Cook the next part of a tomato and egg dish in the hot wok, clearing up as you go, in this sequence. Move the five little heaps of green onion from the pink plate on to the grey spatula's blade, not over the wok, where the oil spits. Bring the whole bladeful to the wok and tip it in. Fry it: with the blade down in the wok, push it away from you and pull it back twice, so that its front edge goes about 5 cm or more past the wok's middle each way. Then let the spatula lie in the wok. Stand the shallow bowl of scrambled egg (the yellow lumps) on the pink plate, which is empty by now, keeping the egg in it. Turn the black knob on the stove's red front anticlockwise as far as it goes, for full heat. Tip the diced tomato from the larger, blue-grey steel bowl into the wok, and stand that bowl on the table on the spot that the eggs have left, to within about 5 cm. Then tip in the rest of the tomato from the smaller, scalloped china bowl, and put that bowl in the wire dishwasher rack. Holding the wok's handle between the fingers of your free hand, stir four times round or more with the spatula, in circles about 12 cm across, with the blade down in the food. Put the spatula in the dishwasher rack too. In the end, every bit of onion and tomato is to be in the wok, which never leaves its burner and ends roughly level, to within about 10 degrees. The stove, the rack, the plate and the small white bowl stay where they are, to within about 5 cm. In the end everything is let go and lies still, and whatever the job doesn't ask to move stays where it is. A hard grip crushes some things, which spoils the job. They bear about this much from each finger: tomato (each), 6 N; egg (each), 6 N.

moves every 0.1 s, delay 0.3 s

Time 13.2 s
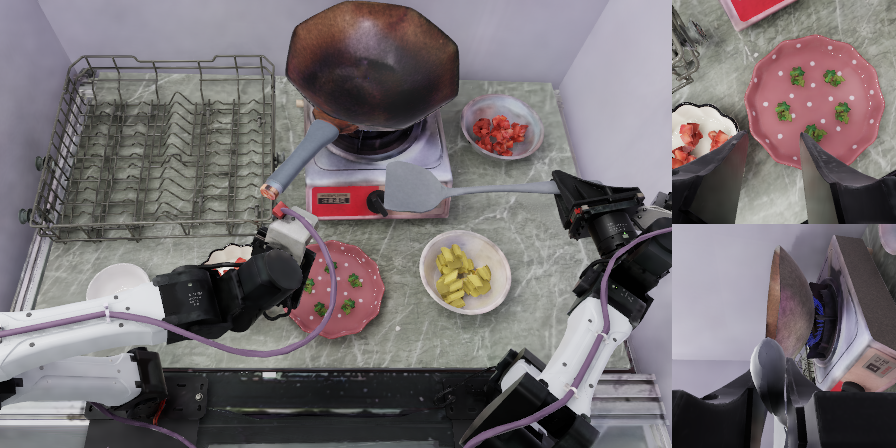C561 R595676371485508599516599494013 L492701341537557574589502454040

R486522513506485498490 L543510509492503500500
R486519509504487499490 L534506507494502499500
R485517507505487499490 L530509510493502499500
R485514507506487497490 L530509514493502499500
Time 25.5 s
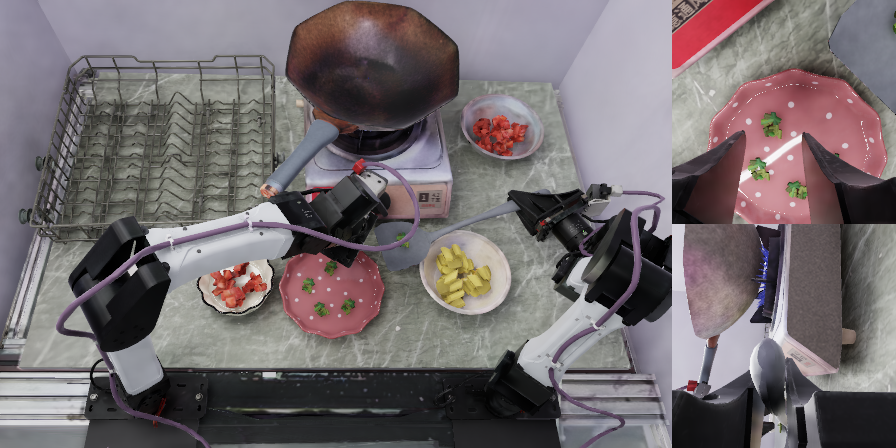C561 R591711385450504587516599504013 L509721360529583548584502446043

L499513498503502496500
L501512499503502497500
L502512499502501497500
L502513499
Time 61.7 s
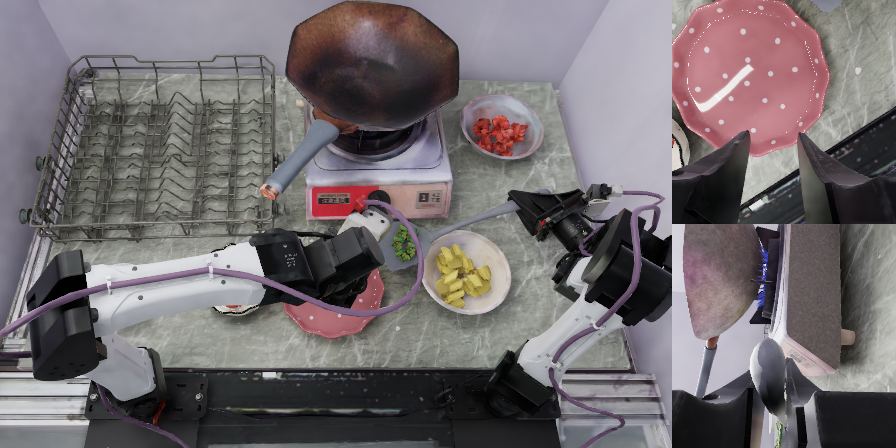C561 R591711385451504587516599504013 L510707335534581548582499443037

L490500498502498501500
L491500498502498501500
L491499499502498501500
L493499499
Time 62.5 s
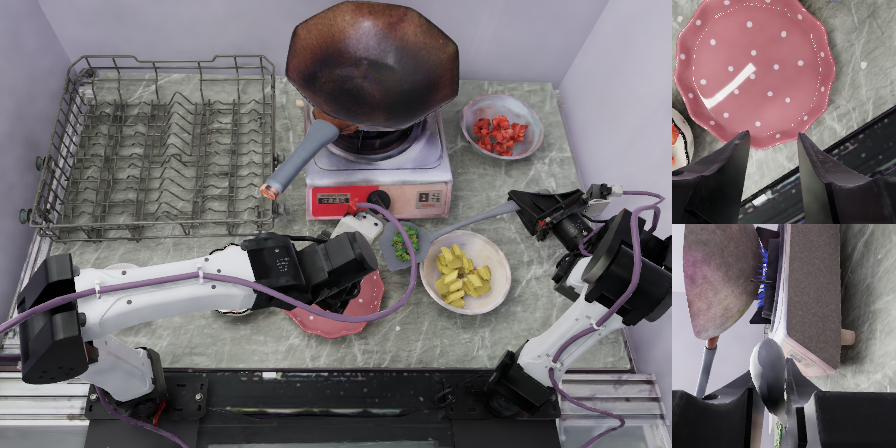C561 R591711385451504587516599504013 L508706334533581549583500444037

hold
hold
R500497500
R499495500
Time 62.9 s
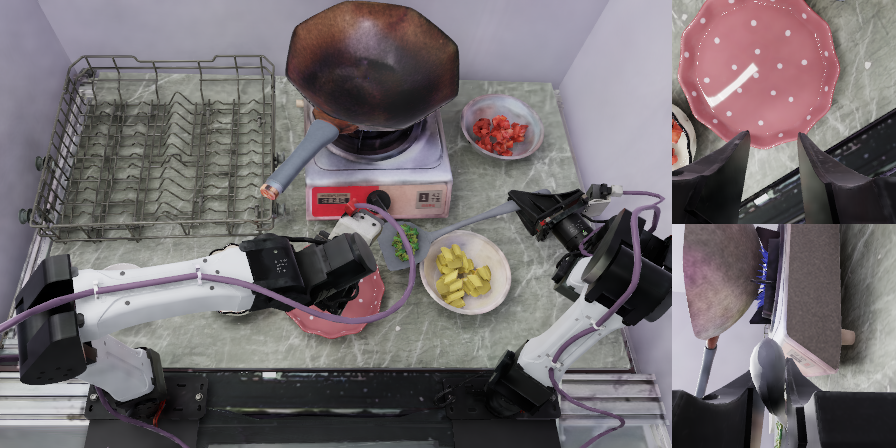C561 R591711385451504587516599504013 L507706334532581550583501445037

R499488500
R499480499500501500490
R500469495501504499490
R500462492501506499490
R501460486499509501490
R500464481497511503490
R503468478494514505490
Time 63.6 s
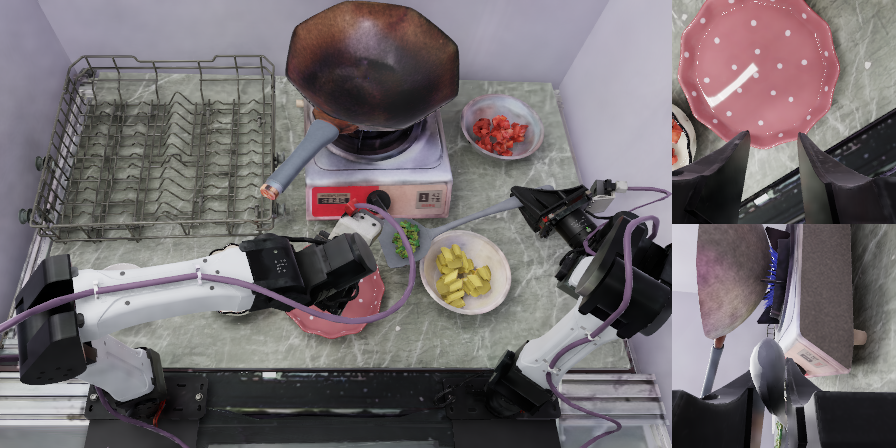C561 R591705385451503587517598506013 L507706334532581550583501445037

R506470477493516506490
R507471478492517508490
R508473478492517508490
R508474481491517510490
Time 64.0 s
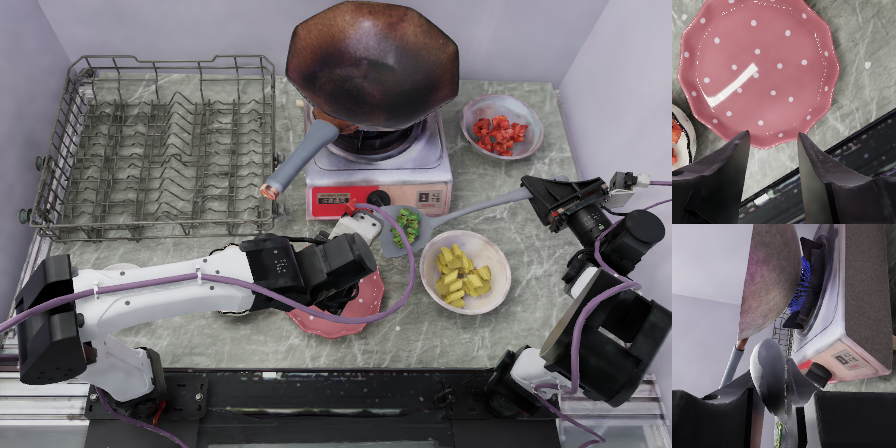C561 R589689379459500591522597510013 L507706334532581550583501445037

R510472483492517509490
R509466490493517508490
R509463495495517507490
R506464506495518507490
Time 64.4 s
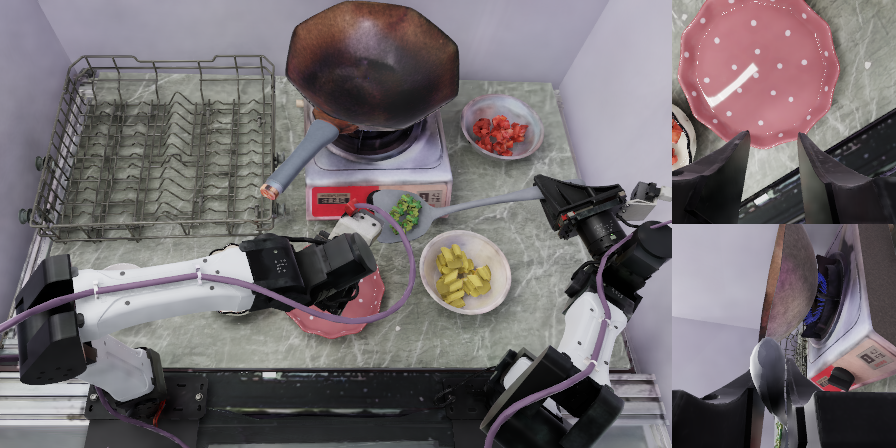C561 R589677371472501596522597506013 L507706334532581550583501445037

R504467514496518507490
R500469523496518506490
R503470528497519505490
R505474534499520503490
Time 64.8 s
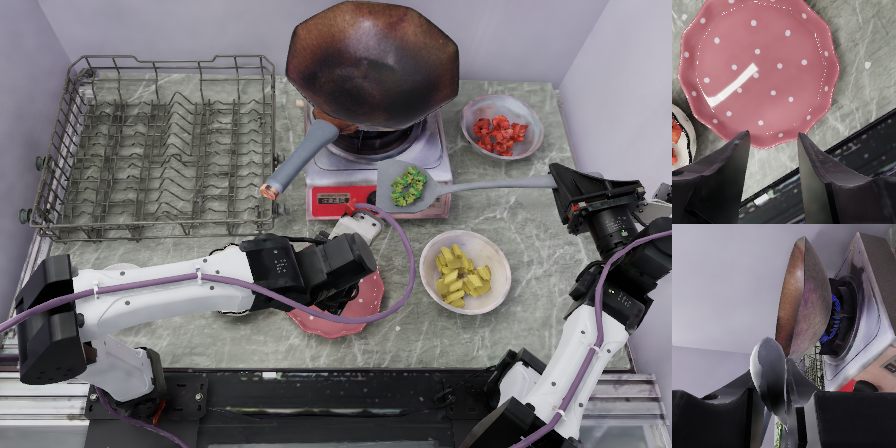C561 R590665369486502599521598501013 L507706334532581550583501445037

R508478538500521502490
R508484542501520501490
R507484544503520500490
R506480545506518498490
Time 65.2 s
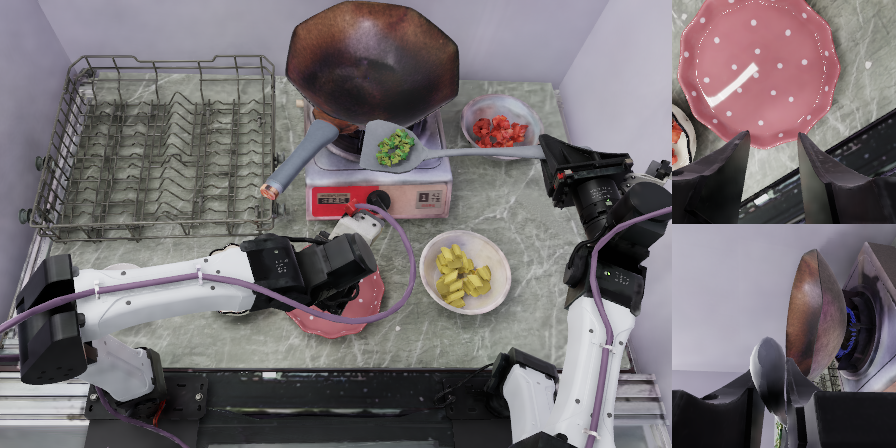C561 R584659377494506600517598495013 L507707334532581550583501445037

R505473546509517498490
R505467546512516498490
R505462546515515498490
R508464544516513499490
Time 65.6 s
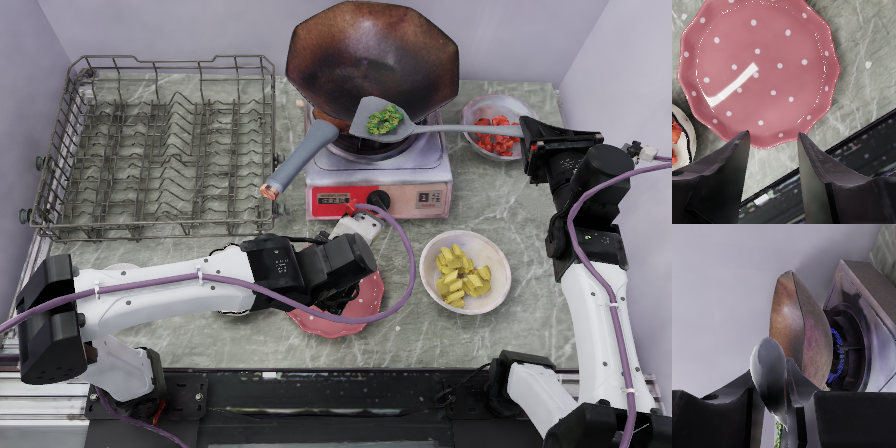C561 R581665391506517598517597482013 L507707334532581550583501445037

R510468543517511500490
R514473541517509500490
R515475540517508500490
R512472536518505498490
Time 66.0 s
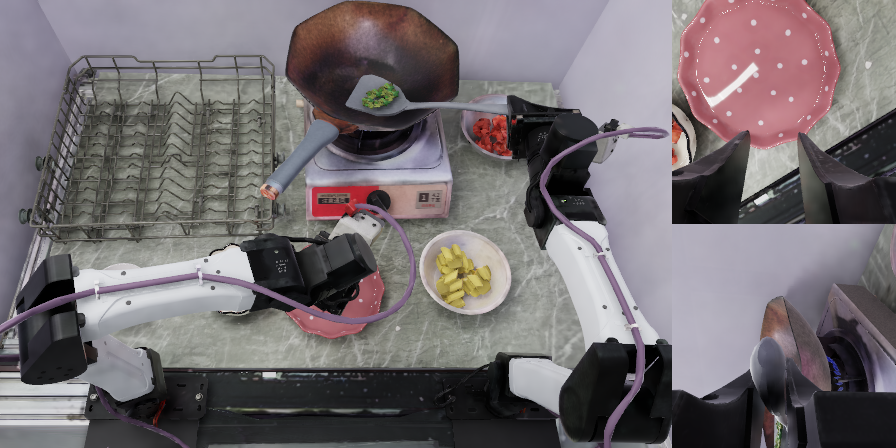C561 R581668404516519597519596478013 L507707334532581550583501445037

R510467532520504495490
R506462524521502489490
R503459519522502484490
R499456513523501479490
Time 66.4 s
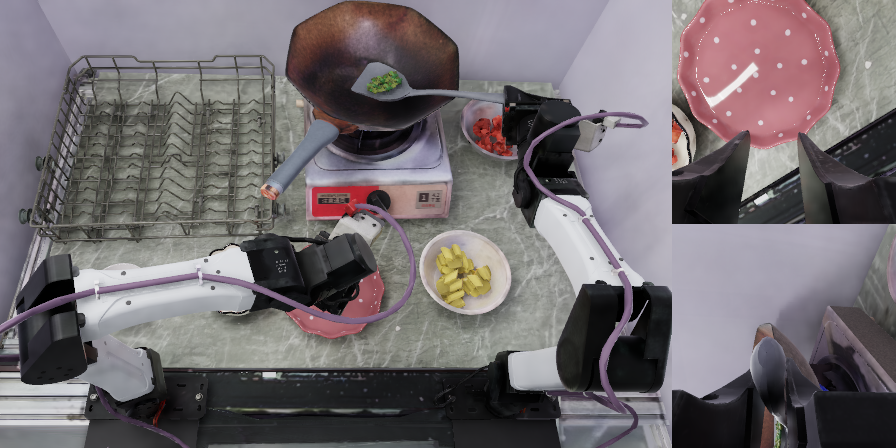C561 R583674415521518596518596478013 L507707334532581550583501445037

R495456509524500475490
R492456505525499474490
R488458502525497473490
R485457501525495474490
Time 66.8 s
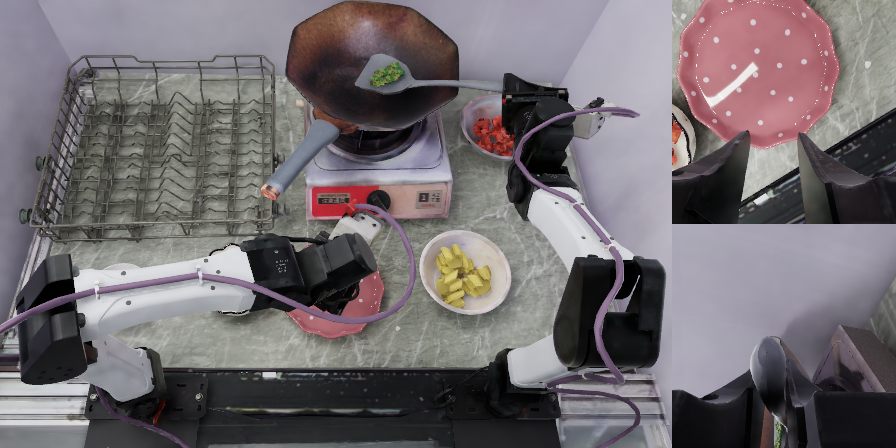C561 R583672420522506597530594488013 L507707334532581550583501445037

R483455500526493474490
R481452499527491474490
R479449497527490474490
R479448496527489474490
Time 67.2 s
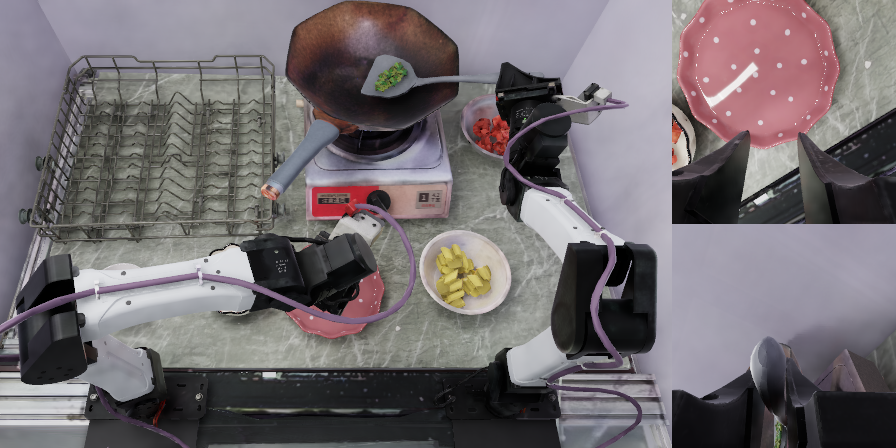C561 R581667423518488598552586501013 L507707334532581550583501445037

R478445496527488475490
R479442496528488475490
R481440496528488476490
R485446495526489478490
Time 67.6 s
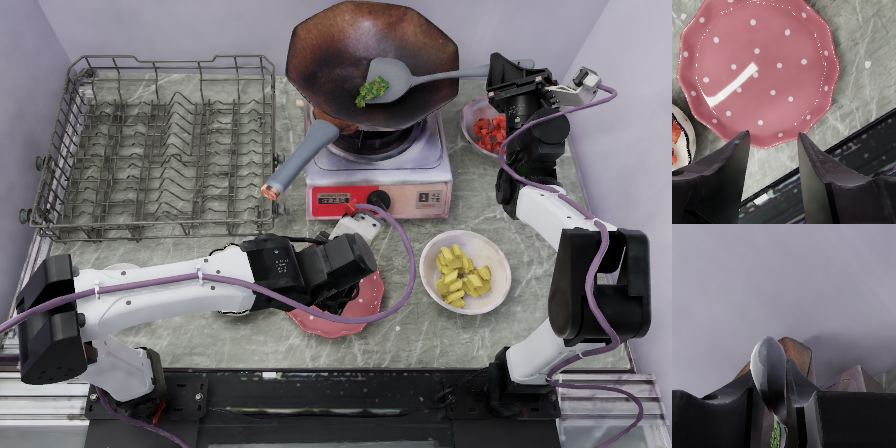C561 R575662424502473596567572518013 L507707334532581550583501445037

R487451494524491481490
R491458493521493485490
R494464493518496488490
R498469493515498492490
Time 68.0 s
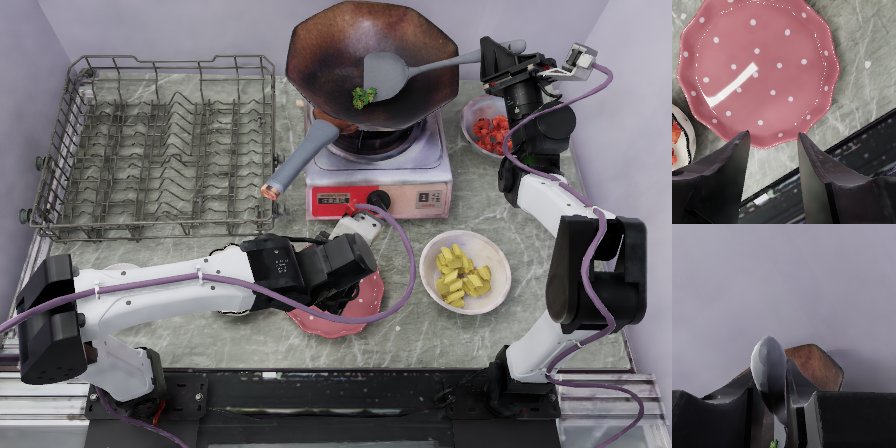C561 R569654425483461590575554538013 L507707334532581550583501445037

R501472494513500494490
R503474494512501496490
R505475495512502497490
R506475495512503497490
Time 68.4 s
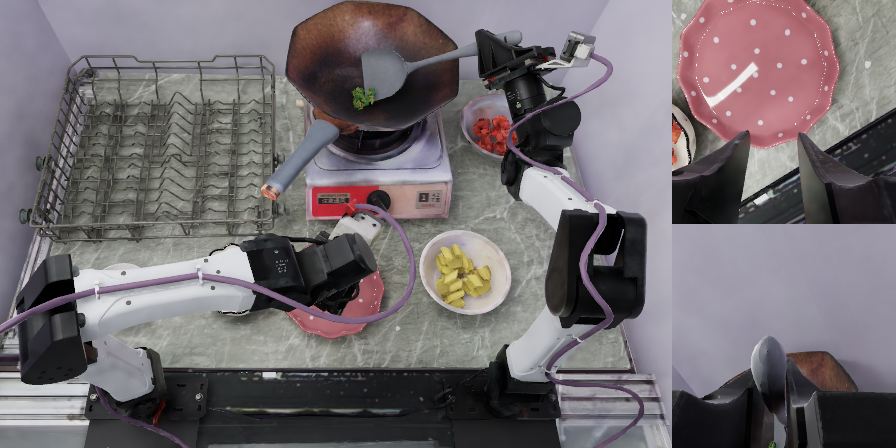C561 R565651425473457586576545547013 L507707334532581550583501445037

R506475496512503497490
R506477496511503498490
R504481496508502499490
R502489496505501500490
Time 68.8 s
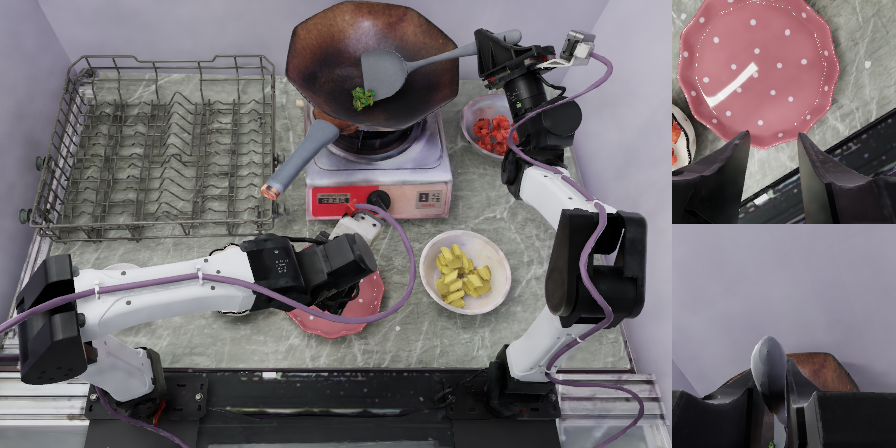C561 R565650424471455585576542549013 L507707334532581550583501445037

R501496498
hold
R501502501
R501503501
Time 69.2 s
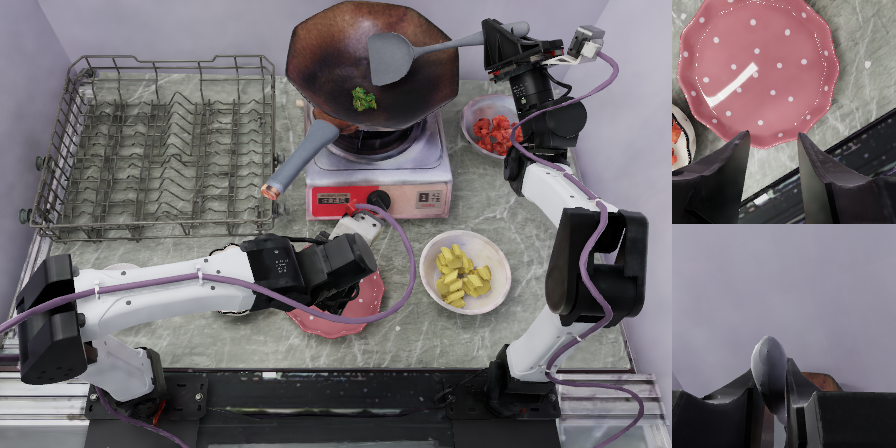C561 R566644423472448581578537551013 L507707334532581550583501445037

R501503501
R501503501
R501503501
R501503501
R501503501
R501502501
R501503501
R501503501
R500503501
R500503501
R500503501
R500503501
R499502501
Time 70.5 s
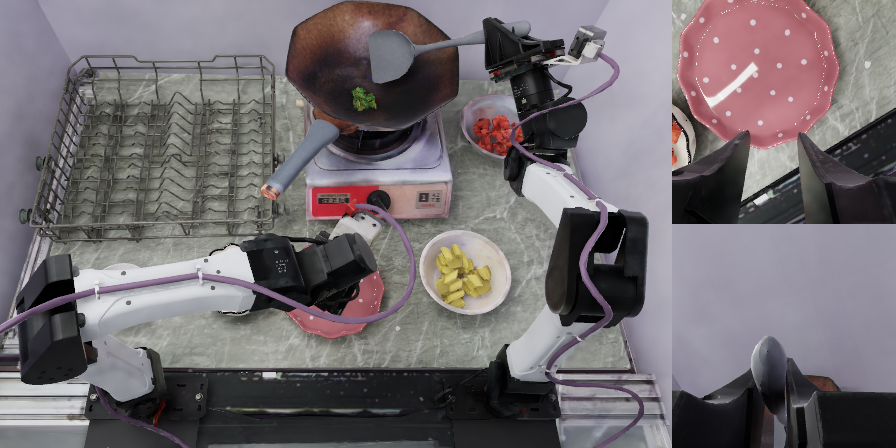C561 R567644423472448581578537551013 L507707334532581550583501445037

hold
hold
hold
hold
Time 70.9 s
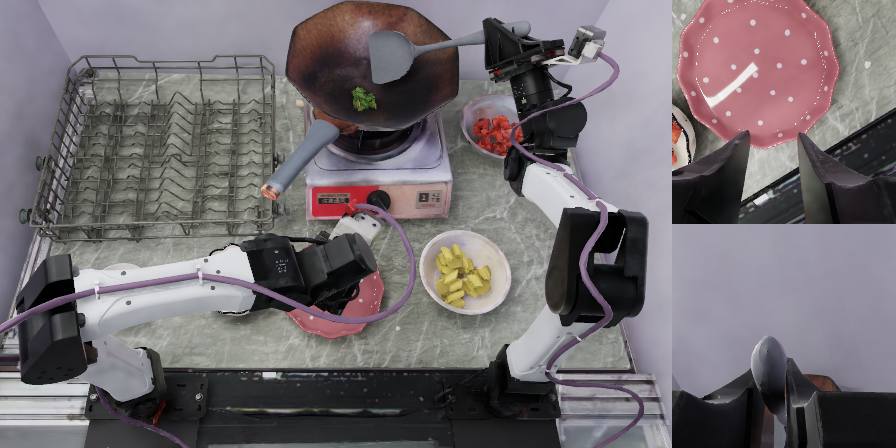C561 R567644423472448581578537550013 L507707334532581550583501445037

hold
R500500498498502501490
R501501496497504501490
R502501492492508504490
R503498485489512506490
R503492479487515508490
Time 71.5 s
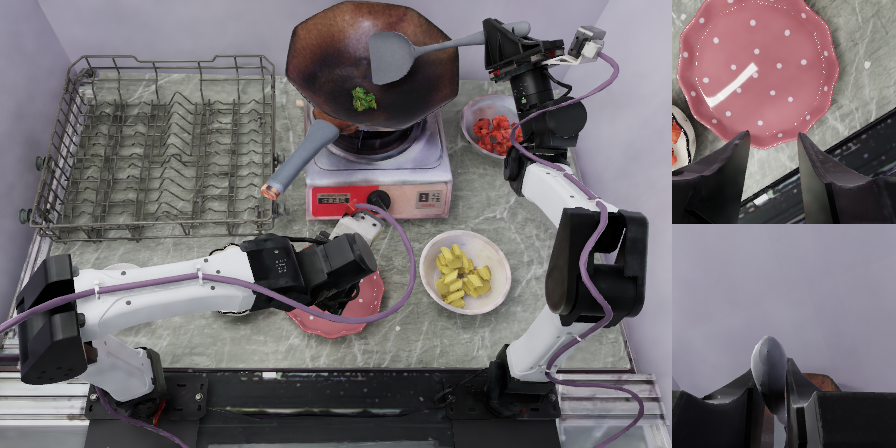C561 R567645424473449582578538549013 L507707334532581550583501445037

R503487475487516508490
R506491477486517509490
R509501480482518509490
R510510483480519509490
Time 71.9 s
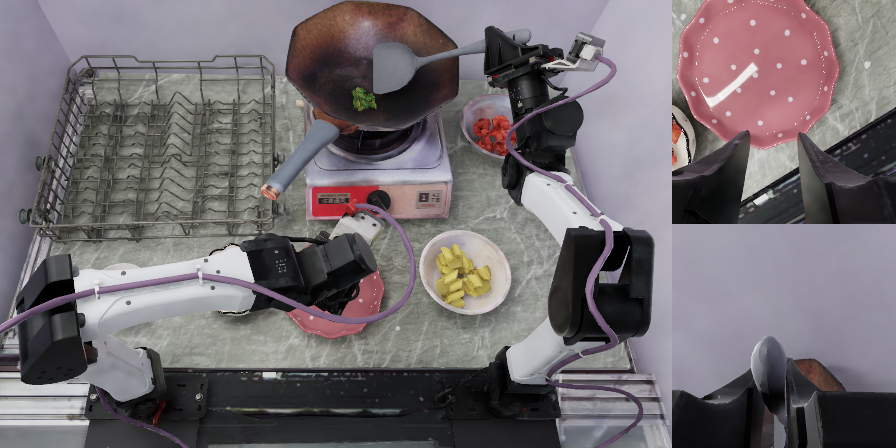C561 R568646422486459590580548535013 L507707334532581550583501445037

R509512484478519509490
R508507483480519510490
R508498481482519510490
R509490478485518511490
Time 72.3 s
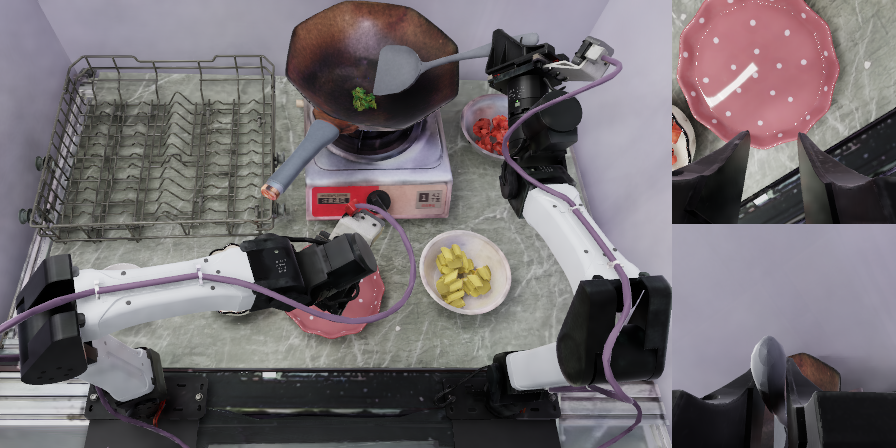C561 R570645416505473596580559512013 L507707334532581550583501445037

R509487476486518512490
R509488475486518513490
R508491474485518513490
R507495474484518513490
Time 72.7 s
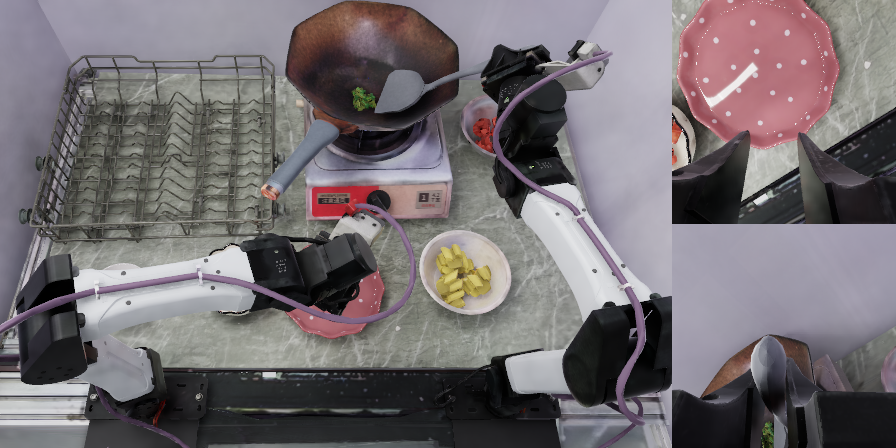C561 R572649412525494597576563484013 L507707334532581550583501445037

R507500475483518513490
R506507478482518513490
R505514480481518512490
R503519483483514509490
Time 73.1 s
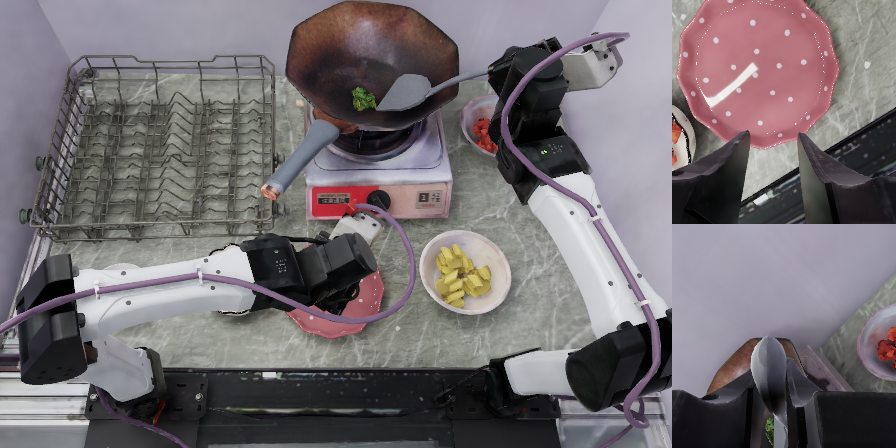C561 R575644405541510590564567463013 L507707334532581550583501445037

R502517483486511507490
R501518489492506505490
R498515496497503503490
R492517510504499501490
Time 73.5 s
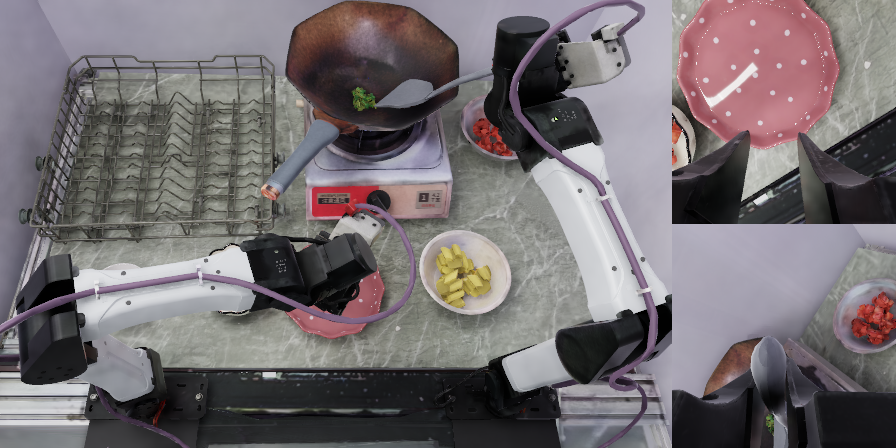C561 R576643402553527580551566444013 L507707334532581550583501445037

R488522521509496500490
R482520531515493499490
R479508537520491498490
R480497533519490497490
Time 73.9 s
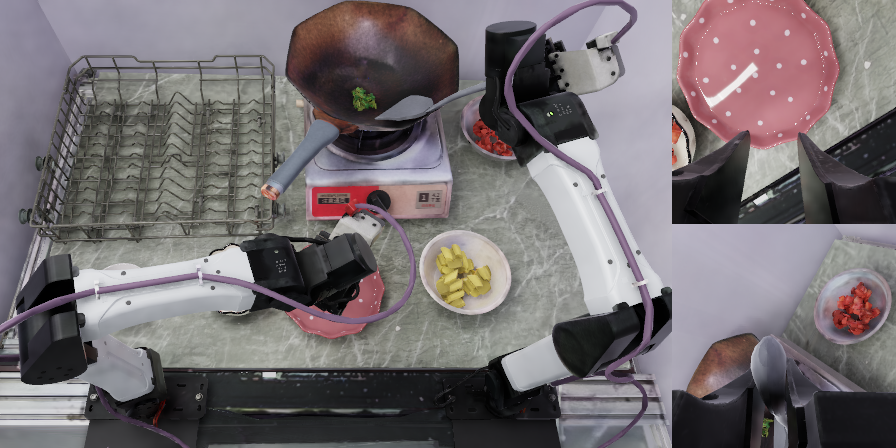C561 R576650401556532577548563439013 L507707334532581550583501445037

R477489537520489496490
R474484542521489496490
R475484539519490498490
R475481536518490498490
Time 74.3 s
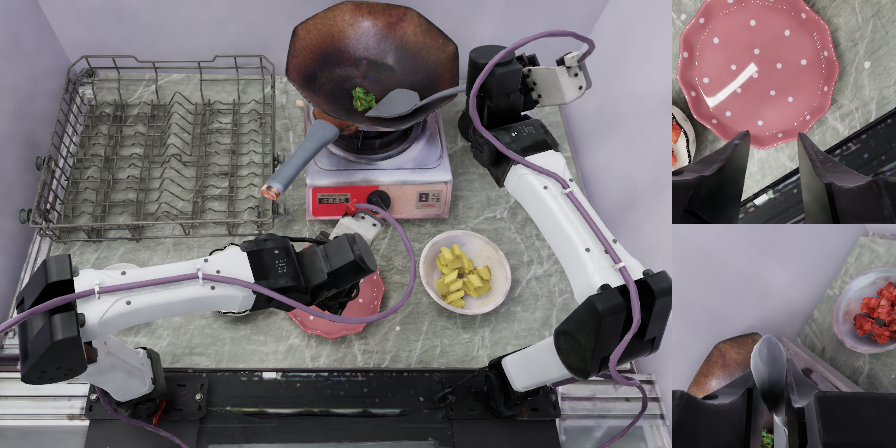C561 R573658410553522582552568449013 L507707334532581550583501445037

R476474532518490498490
R479474525516491499490
R481476521513492499490
R486481510509494501490
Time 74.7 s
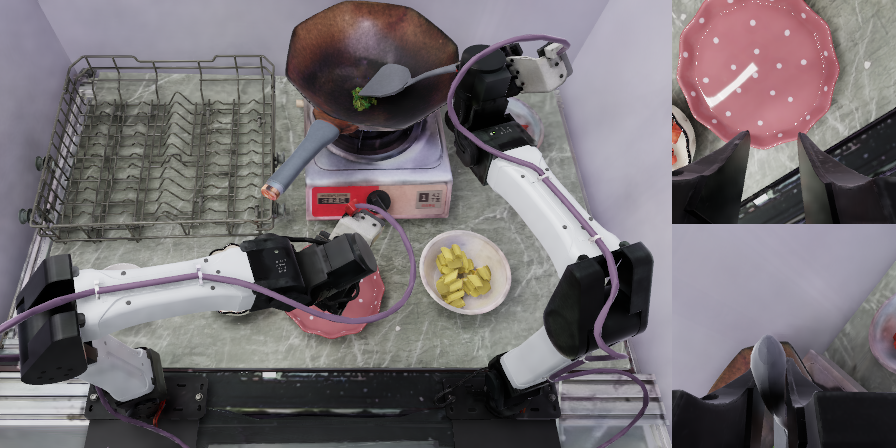C561 R569657421549508587558572461013 L507707334532581550583501445037

R489486502506495501490
R495494491502496503490
R500501481498498504490
R506503468493500505490
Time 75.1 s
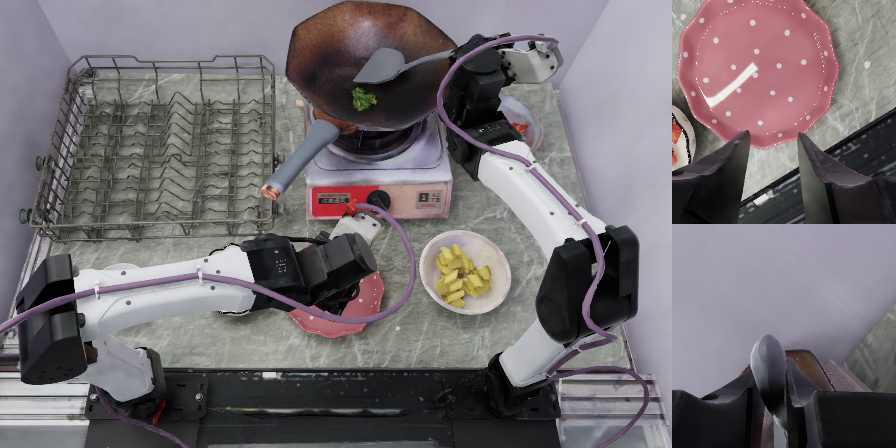C561 R566656425547502588560573467013 L507707334532581550583501445037

R512502457488502506490
R511499461489502506490
R511492460488504507490
R511486461487505507490
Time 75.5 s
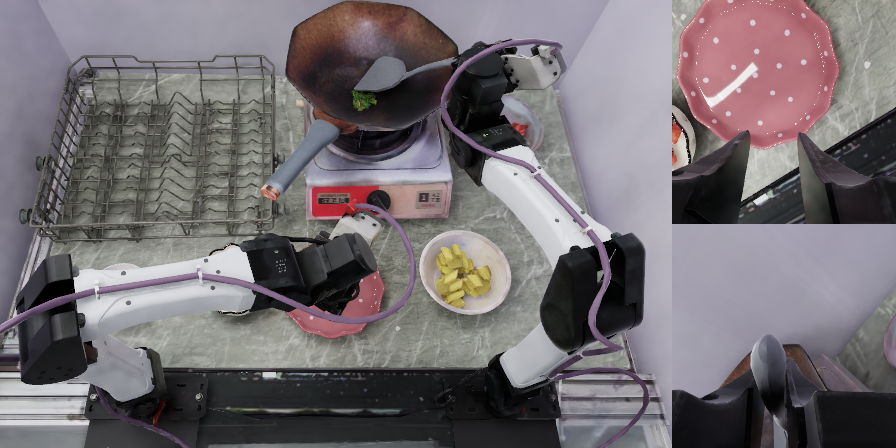C561 R568658421547506588559572463013 L507707334532581550583501445037

R510483464488505507490
R511475462489506507490
R512473459488507507490
R510476465490506506490
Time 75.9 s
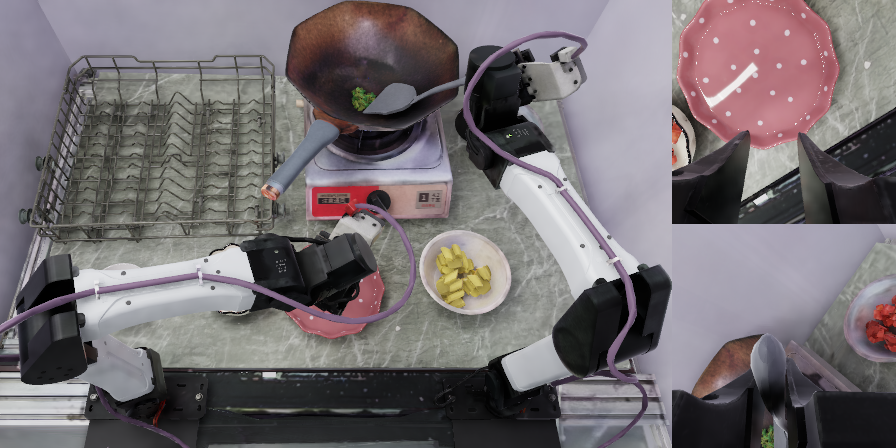C561 R572657411551520583555568450013 L507707334532581550583501445037

R507484472491505505490
R501505486493502502490
R497517497494500500490
R490523512501497499490
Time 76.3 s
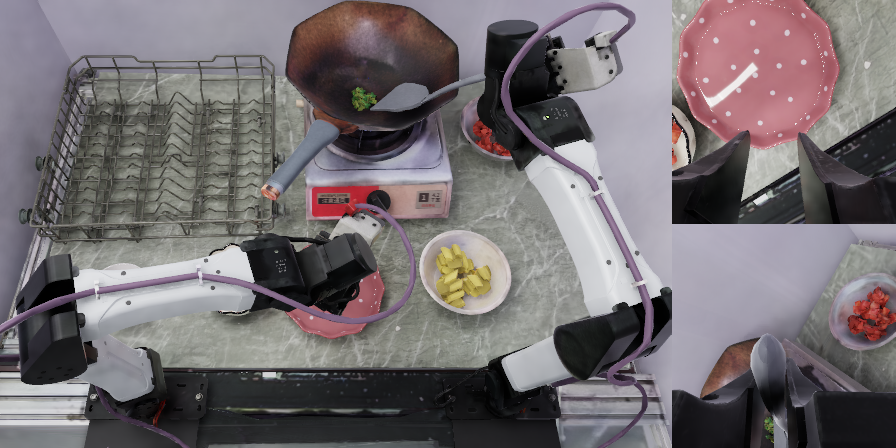C561 R576645402555528579547567443013 L507707334532581550583501445037

R486527523506494499490
R481523533513492498490
R478509538520490498490
R478499533519489497490
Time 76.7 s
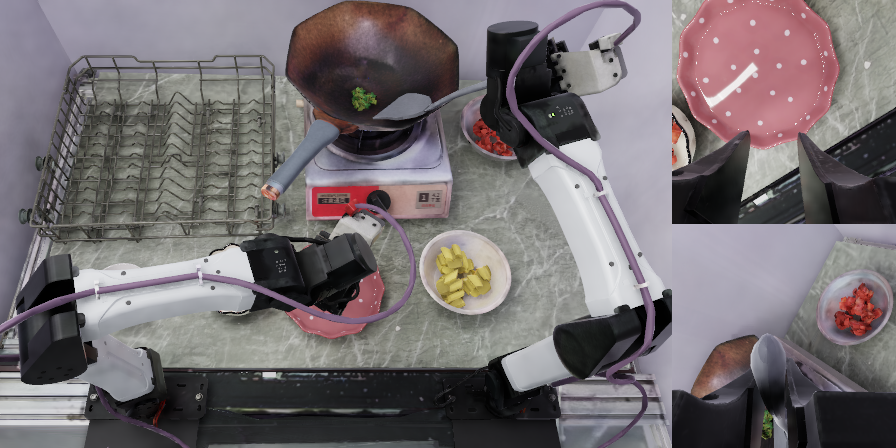C561 R577650401556532576547564439013 L507707334532581550583501445037

R476489536520488496490
R473483541521488496490
R474483538519489497490
R474481537518490498490
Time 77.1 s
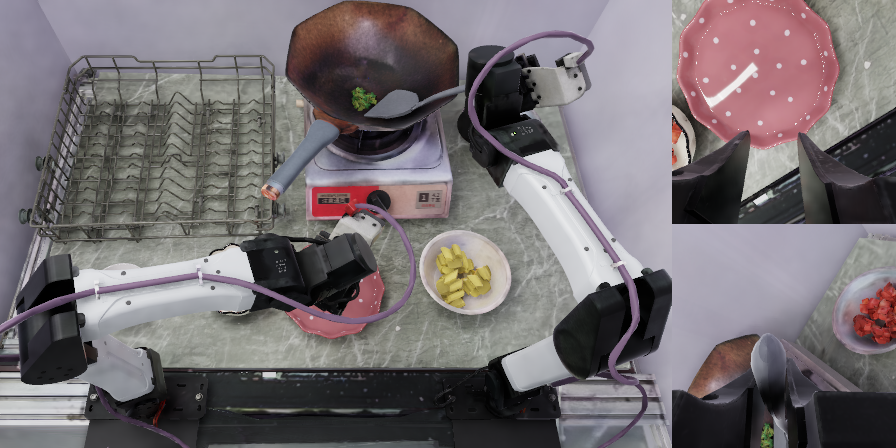C561 R573659410553521582552568448013 L507707334532581550583501445037

R476476532517490498490
R480476523515491499490
R483480515512493500490
R491488498505495502490
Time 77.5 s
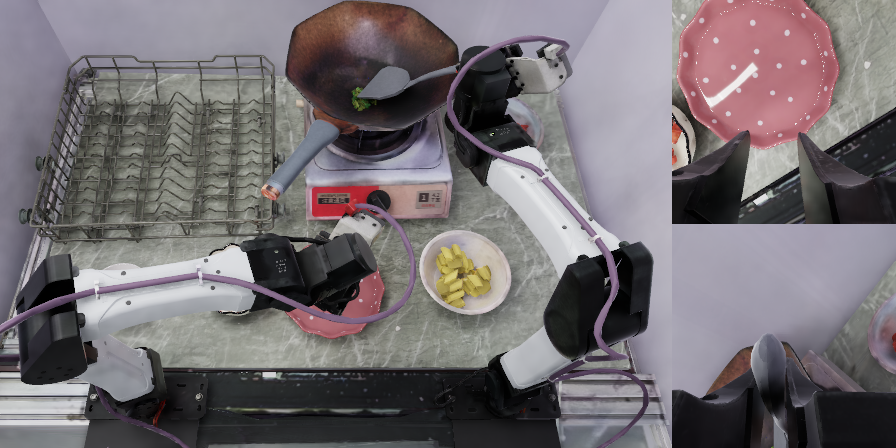C561 R569658421549508587558571460013 L507707334532581550583501445037

R497497486500497504490
R504500472494499505490
R510501459489502507490
R510498461490502506490
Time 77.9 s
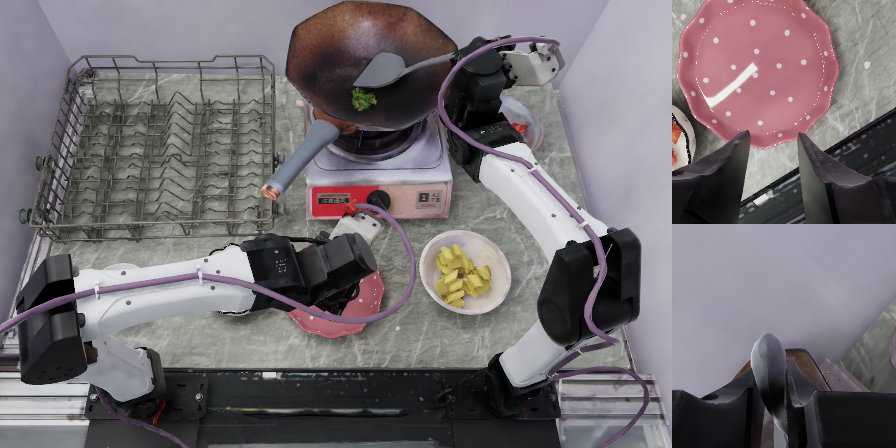C561 R567657424547503588560573466013 L507707334532581550583501445037

R511490460489504507490
R511485461487505507490
R510482464488505507490
R510475461489506507490
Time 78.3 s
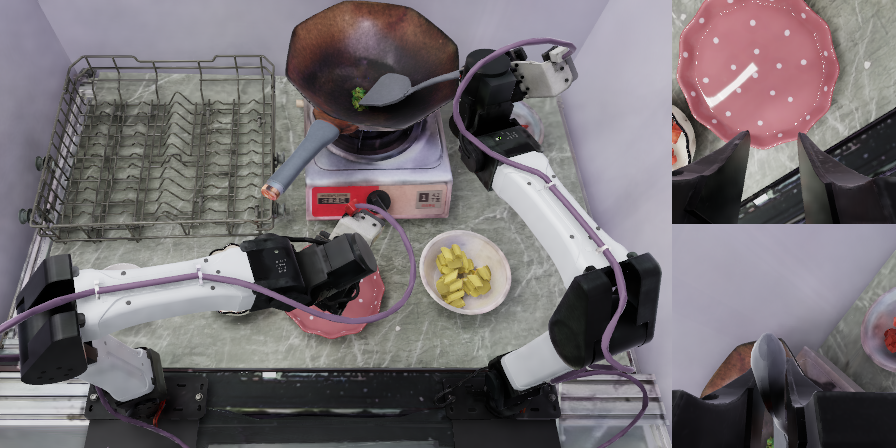C561 R571658415550513586557570457013 L507707334532581550583501445037

R511474459488506507490
R509478465489505506490 L503501502500499498500
R507484472491504505490 L507503504499497497500
R502506486494502503490 L518508509497494493500
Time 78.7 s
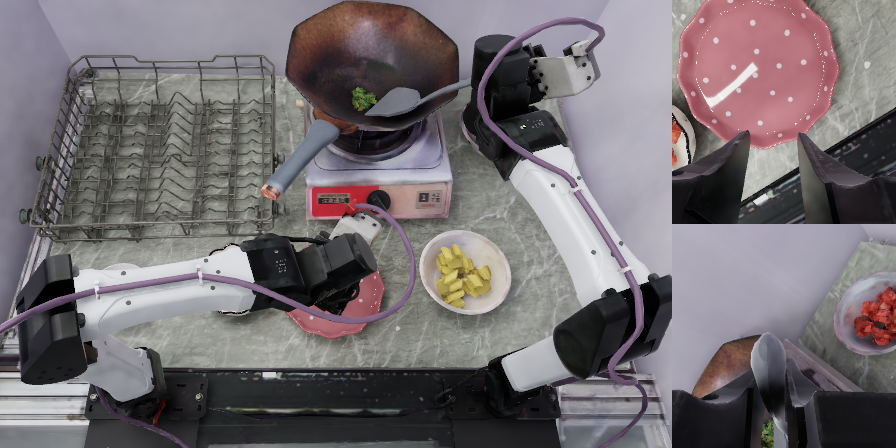C561 R574652407554525581551567445013 L507707334532581550583501445037

R498521497496500503490 L528513514495491489500
R493531509503498504490 L537516518493488485500
R490534517510496507490 L542515522492486481500
R489521517514495508490 L537509519493487482500
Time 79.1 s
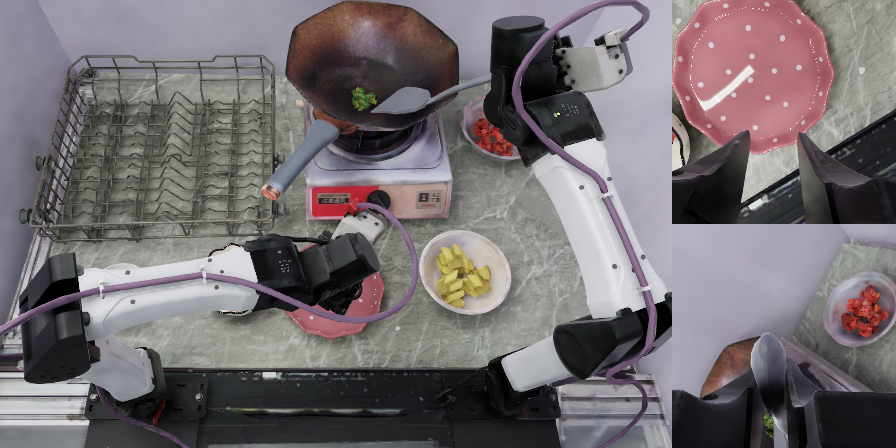C561 R577645400555531577546566441013 L510708335533580550584499446037

R488515519517493509490 L540507519493487481500
R487514523519491509490 L542506520493486480500
R487512522518491509490 L538505519494488481500
R486510522518491508490 L538508520493487481500
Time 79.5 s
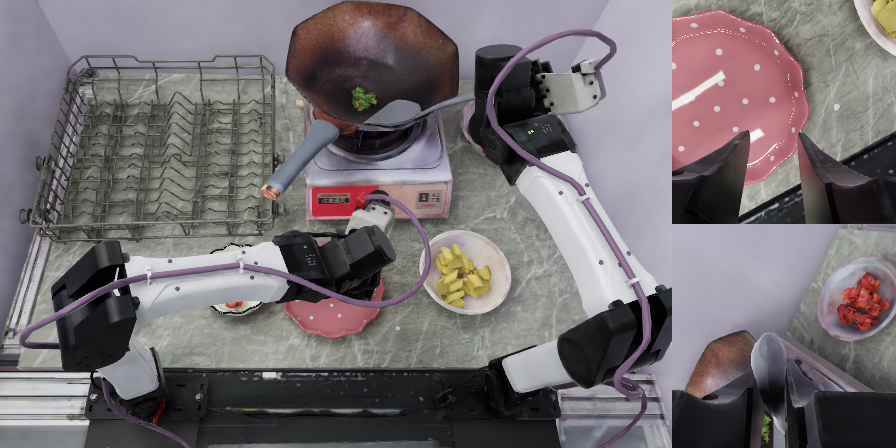C561 R576658403554530578544569442013 L519714340537579548589486456037

R487507520517491507490 L536507519493487482500
R488508519517492507490 L536506519494488482500
R489506517514492506490 L532505518494489484500
R490504515512493505490 L526503515495490486500
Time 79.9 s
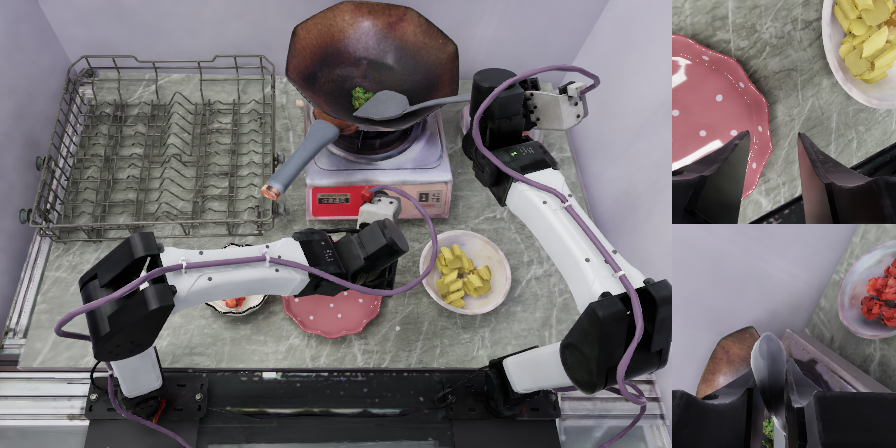C561 R574667408549524584542578453013 L530718345543576549590470468037

R491503513509494504490 L523500514496492487500
R491502511508495503490 L519498512497493489500
R492501509507495503490 L515499511497494491500
R493501508506495503490 L512499510497495492500
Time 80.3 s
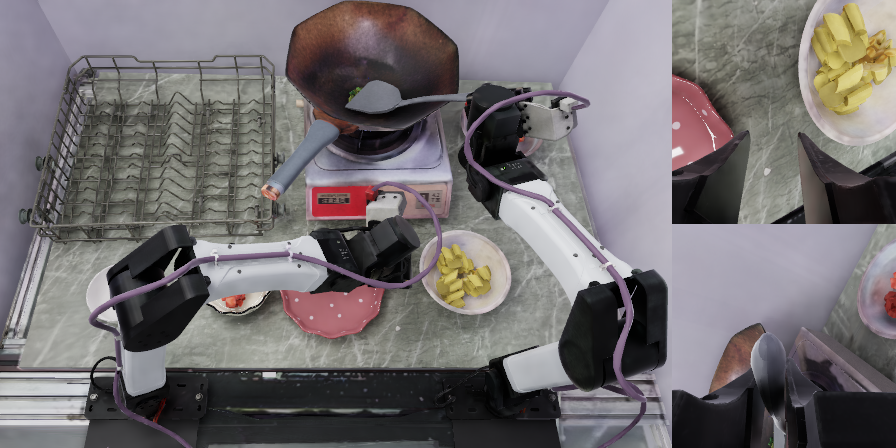C561 R573671412546517587540584463013 L538722349547573549588458478037

R493502508506495503490 L511500510497495493500
R493503508506495503490 L510501510498496494500
R492505508506495503490 L510501510498496494500
R493504507505496502490 L508500509498496495500
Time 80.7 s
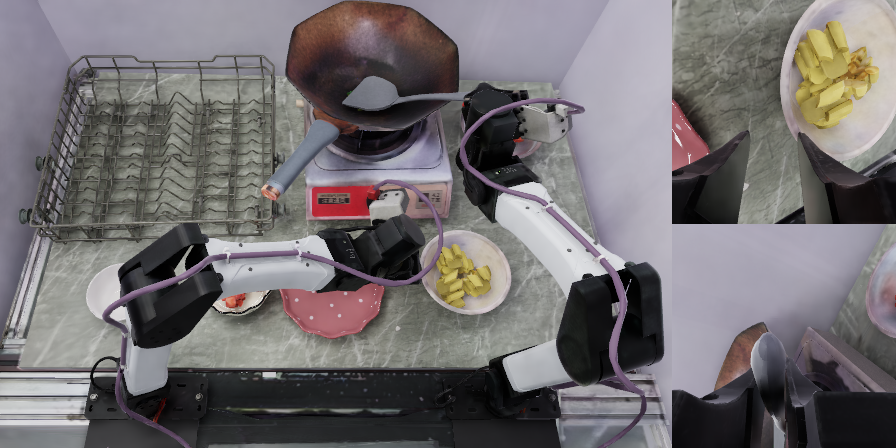C561 R572672413544514589539586466013 L542722350550571550586452483037

R494503506504496502490 L505499507498497496500
R494502504503496502490 L504498507499498497500
R495501503502496502490 L502498506499498497500
R495501503502496501490 L501499506
